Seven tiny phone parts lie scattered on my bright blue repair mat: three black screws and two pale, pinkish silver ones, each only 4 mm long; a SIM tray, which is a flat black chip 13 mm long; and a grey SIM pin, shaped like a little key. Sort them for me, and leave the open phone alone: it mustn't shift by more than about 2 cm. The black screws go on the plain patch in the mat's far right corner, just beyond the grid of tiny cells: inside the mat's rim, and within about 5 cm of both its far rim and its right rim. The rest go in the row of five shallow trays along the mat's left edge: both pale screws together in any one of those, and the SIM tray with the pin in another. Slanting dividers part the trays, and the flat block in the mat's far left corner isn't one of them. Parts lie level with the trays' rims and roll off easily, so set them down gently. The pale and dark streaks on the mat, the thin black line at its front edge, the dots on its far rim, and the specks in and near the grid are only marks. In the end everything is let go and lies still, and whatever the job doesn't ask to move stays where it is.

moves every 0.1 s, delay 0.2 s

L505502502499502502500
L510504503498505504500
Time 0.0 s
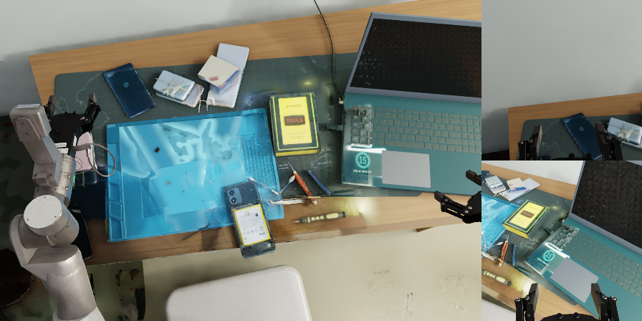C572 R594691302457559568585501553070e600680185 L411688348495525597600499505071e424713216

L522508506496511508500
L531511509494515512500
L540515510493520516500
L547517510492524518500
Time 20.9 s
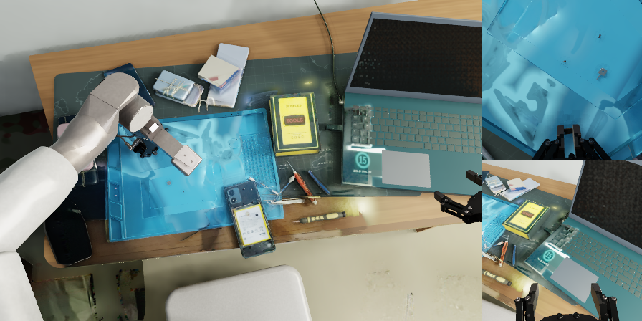C572 R594691302457559568585501553070e600680185 L444738337500600500438500422012e411636269

L501497501
L501498501
hold
hold
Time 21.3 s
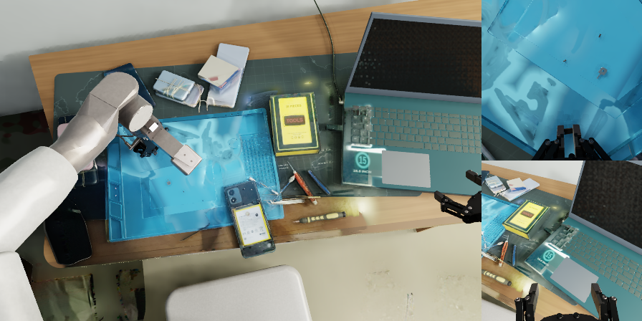C572 R594691302457559568585501553070e600680185 L444738337500600500438500422012e411636269

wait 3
L493496499
L486492497
L475492495
L468494493
L463498492
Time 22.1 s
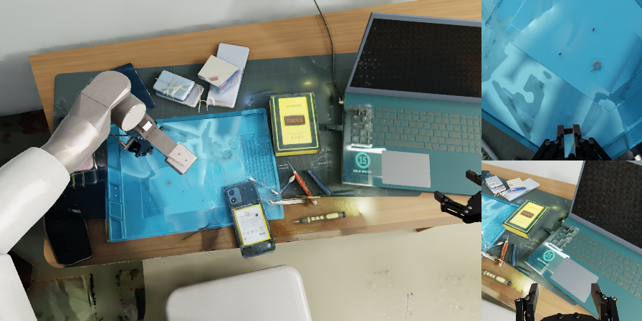C572 R594691302457559568585501553070e600680185 L440735336501600500438501422012e408635267

L463500492
L466504492
L470507494
L480510495
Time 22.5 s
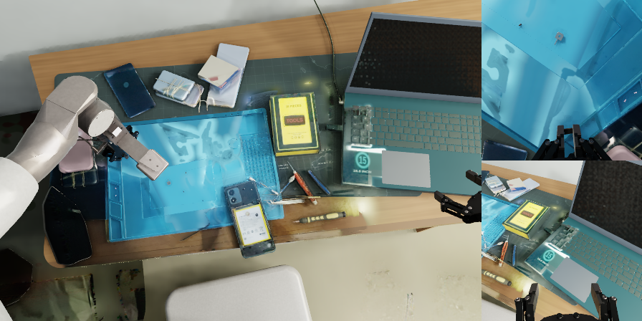C572 R594691302457559568585501553070e600680185 L425734333501600500438501421012e400633262

L487512496
L495511497
L497509498
L499507499
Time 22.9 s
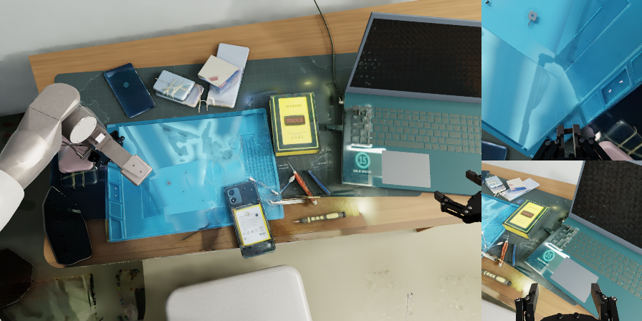C572 R594691302457559568585501553070e600680185 L419738331501600500438501421012e397634261

L500506499e499508500
L501504499e499507500
L501502499
hold
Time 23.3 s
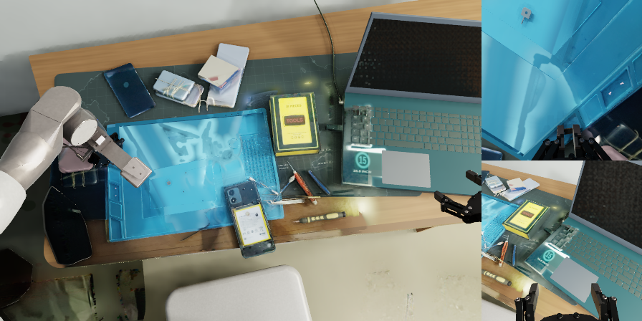C572 R594691302457559568585501553070e600680185 L419740331500600500438500422012e397636261

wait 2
L499495500500499500507
L499489500499499500507
L510486496500504500505
L520486493501509500500
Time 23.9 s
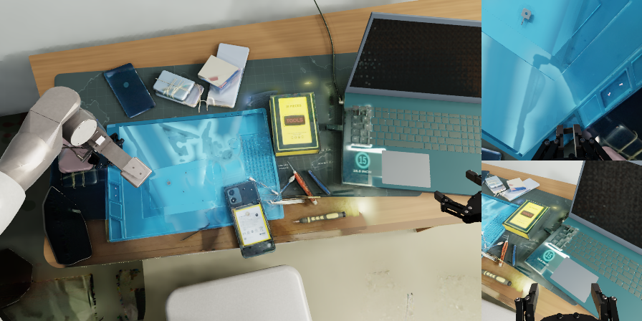C572 R594691302457559568585501553070e600680185 L419739331500600499439500421015e396635260

L534489486500515500500
L542491482500519499500
L549496479500522499500
L549500478500522499500
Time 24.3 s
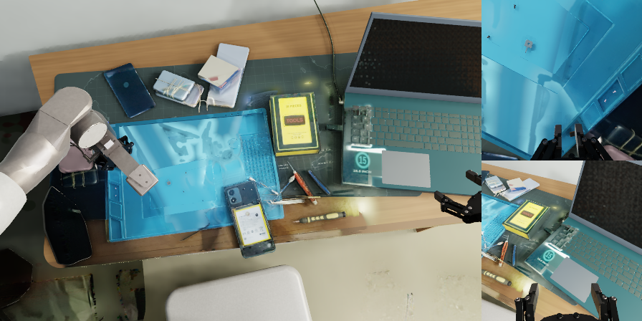C572 R594691302457559568585501553070e600680185 L427734327500600499428499431017e397632260

L545505479500520499500
L539507481500517500500
L527510487500512500500
L519513491499508499500
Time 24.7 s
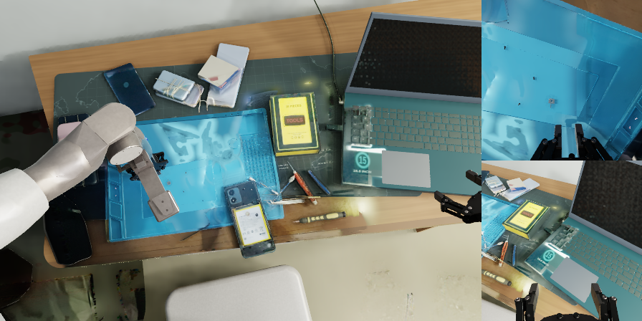C572 R594691302457559568585501553070e600680185 L447736319500600500410500456017e401630263

L509512495499504500500
L504510497
L501508499
L501507500
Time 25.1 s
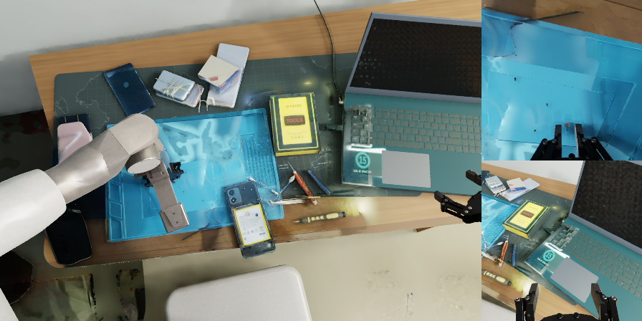C572 R594691302457559568585501553070e600680185 L452740317500600499407500463018e404632265

L501504500
L501502499e497505499
L501502499
L501502499
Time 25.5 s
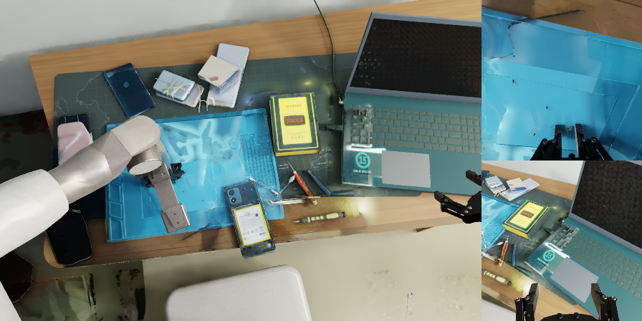C572 R594691302457559568585501553070e600680185 L452741317499600500407499463017e404633265

L501502499
L500502498
L500502498
L501502498
L501502498
L500502498
L500502498
L501502498
L501502498
L500503498500500499489
L500504498500500499489
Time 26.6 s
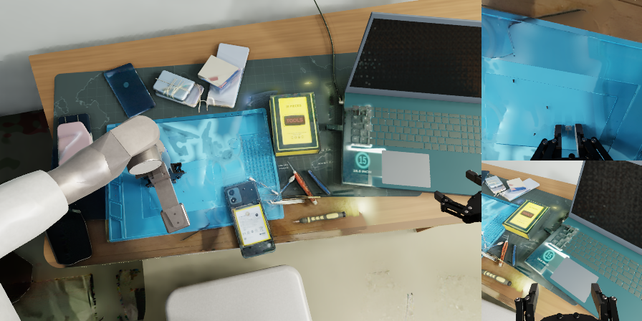C572 R594691302457559568585501553070e600680185 L452741317500600500407500463017e403634265

L501503498500500500494
hold
L501498499
L501495499
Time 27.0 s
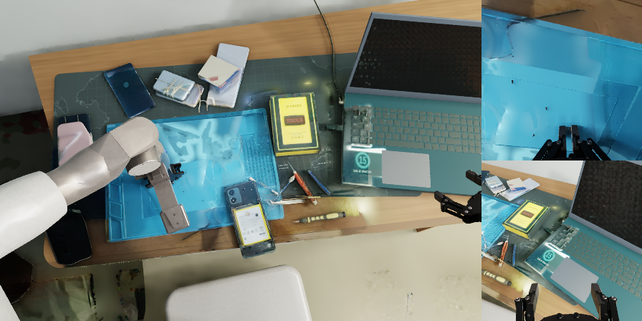C572 R594691302457559568585501553070e600680185 L452741317500600500407500462007e403634265

L501492499
L501490501
L501490501
L501492501
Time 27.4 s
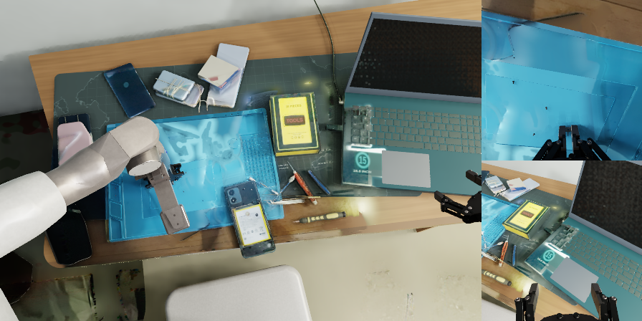C572 R594691302457559568585501553070e600680185 L452740317500600500407500463007e403633264

L501495501
L501497500
L501498500
L501498500
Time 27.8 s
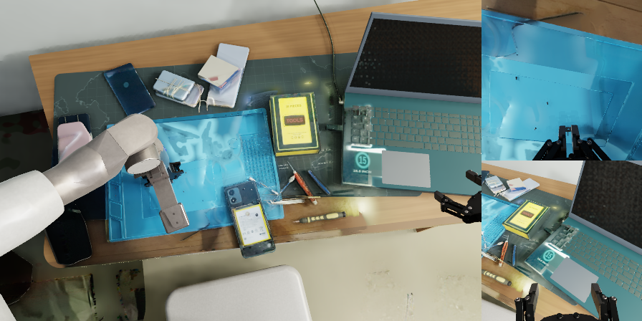C572 R594691302457559568585501553070e600680185 L452738317500600500407500463007e402632264

L501498501
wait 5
R494501502500498502500 L491496506
R488503504500497503500 L482492512
R473506510499493507500 L467491522
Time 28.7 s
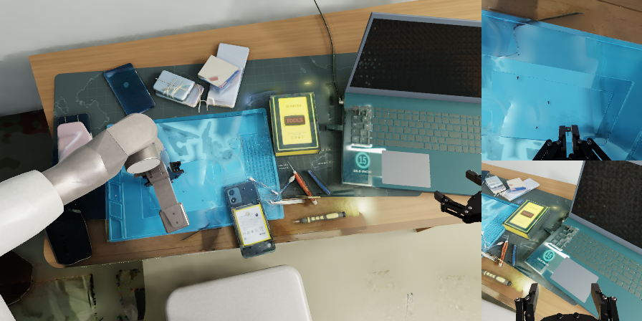C572 R594691303456559568585502553070e600680186 L452737317500600500407500463007e402632264

R461508514499489510500e515493511 L457493529
R449511517498486512500e521492518 L451498533
R443517517496484512500 L451502533
R435515519496482511500 L456506528
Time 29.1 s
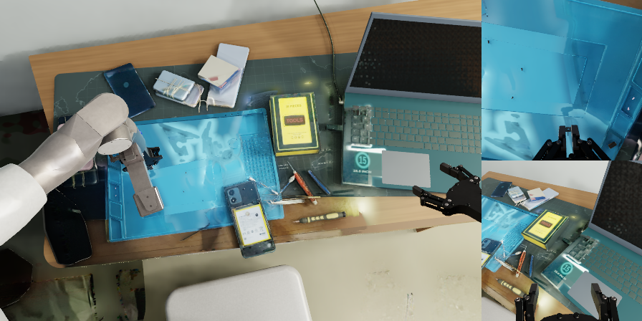C572 R578694307440553560576514564070e605680192 L436733328500600500407500464007e400633263

R432514519496481510500 L462509525
R432512516496480508500 L475512517
R436512514496481506500 L483513510
R446510511497484503500 L494512503
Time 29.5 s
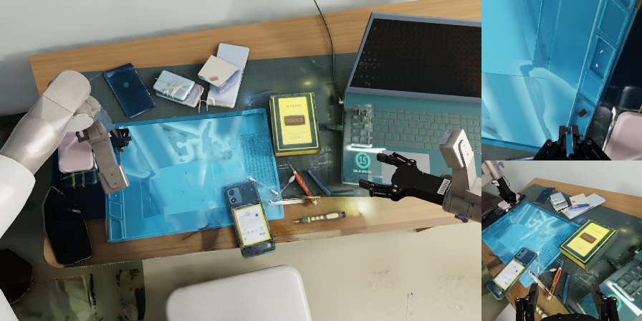C572 R554699312421547541556527578070e612680206 L421735336500600500407500463007e401637264

R454509508497487501500 L498510500
R469505505498491500500 L501507500
R480502503499494500500 L500505500
R491501503 L500504499
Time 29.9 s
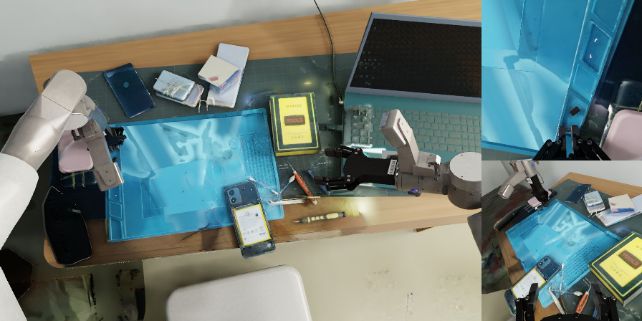C572 R533704315413545521538534586070e618677224 L418739338500600500407500463007e403640265

R497500502e503495505 L500503499
Re502495502 L500502499
hold
hold
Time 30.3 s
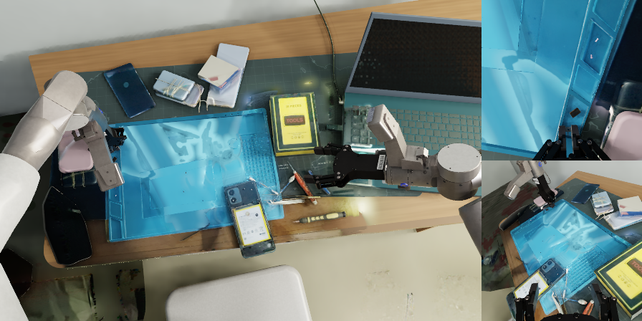C572 R530704316412545517534534587070e619675229 L418740338500600500407500463007e403641265

hold
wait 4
R494501500500498500500 L500494500500500500507
R488503501500496499500 L500488500500500500507
R476504503499492499500 L494481500500500500506
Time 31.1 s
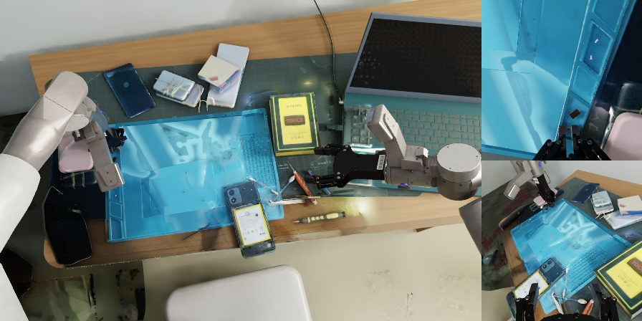C572 R529704316412545517534535587070e619675231 L418740338500600500407500463008e403641265

R465504504499490498500 L490477498
R454505504500487496500 L481471495
R447504503501484496500 L476468492
R442503501502482495500 L470468491
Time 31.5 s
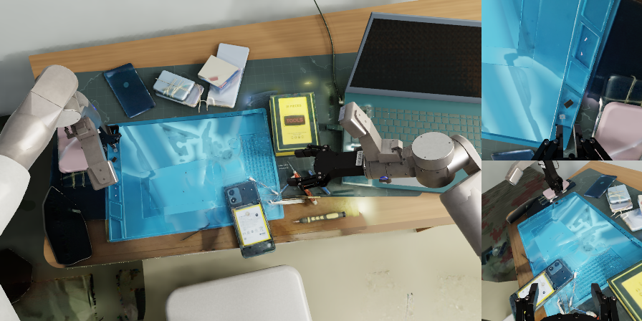C572 R519708315412548505525536590070e616675242 L416733337500600499407500463014e401637263

R441503500503482493500 L469470491
R443504498504482491500 L470476491
R447506496505482489500 L473480492
R453509493506482487500 L479490493
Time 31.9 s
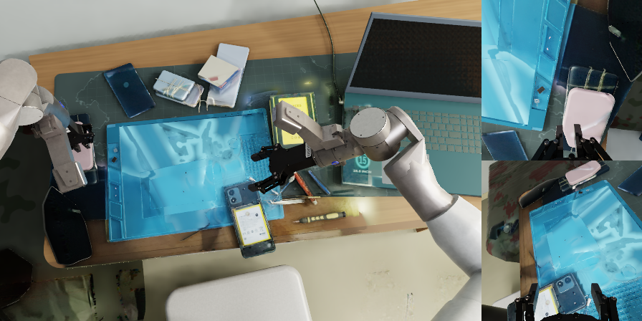C572 R497713313420558485506533594070e602683262 L405721333500600500407500463014e394630257

R457512492507481485500 L484497495
R464513492510481483500 L493500497
R468513492512480481500e459465544 L498500499
R475513491515479479500e458457541
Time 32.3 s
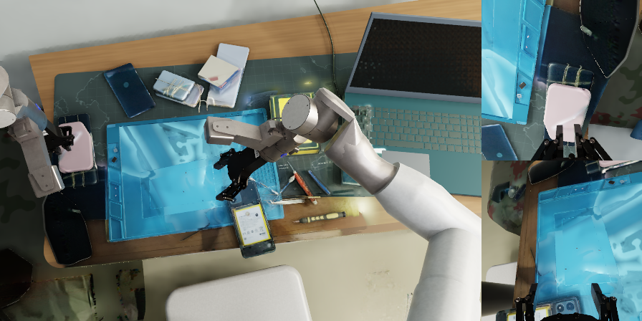C572 R478721309442577472485523596070e582679282 L397718330500600500407500463014e390629254

R481513494518478478500
R486511494518477479500
R489510494518478480500
R492507495517481483500e458459514
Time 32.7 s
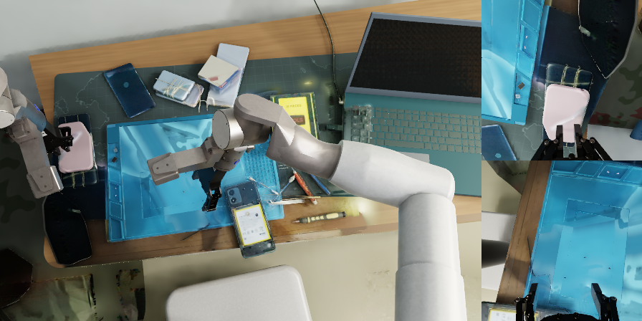C572 R471728305476595480460509591070e564665294 L397718330500600500407500463014e390629253

R494506496514483485500e462461510
R498503501511488489500
R498501500507492494500
R499500500503496497500
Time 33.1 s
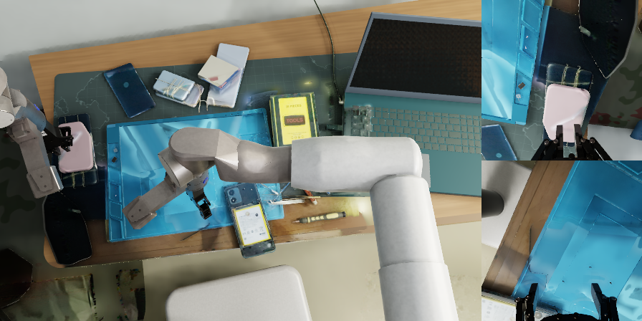C572 R469731303497600495442502582070e551654298 L397718330500600500407500463014e390629253

Re496490501
Re499491501
R500498502
hold
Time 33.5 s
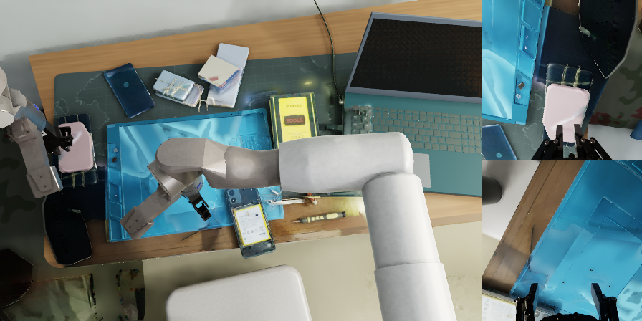C572 R468731303501600499438501579070e547650298 L397718330500600500407500463014e390629253

hold
hold
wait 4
R502505501500500500460
R505509502500500500460
